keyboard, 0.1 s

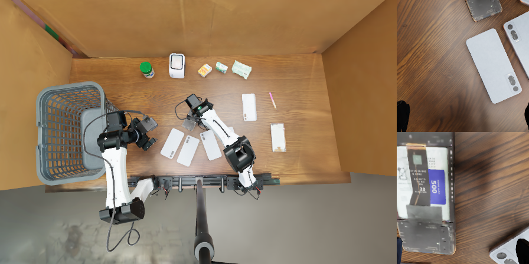R 2 953 208, -6 100 4, 89 7 -45, 94. L -237 807 117, 33 91 26, 64 -2 -77, 95. Camera 1019, 0 99 15, 100 0 0

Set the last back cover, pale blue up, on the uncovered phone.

R> d10 w2 q1 z2
